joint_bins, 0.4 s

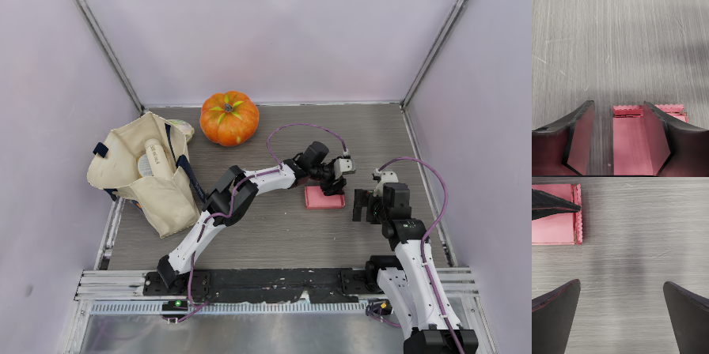R joints 0 37 27 -37 0 1, 205 -305 100, 69 -1 -72, -1 -100 0, 87. L joints -51 142 107 2 35 21, 324 -244 46, -2 -89 -45, -100 3 -1, 52. Camera -168 12 962, 50 1 -87, -1 -100 -2

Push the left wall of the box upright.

128 128 128 128 128 128 255 128 128 127 130 129 127 152
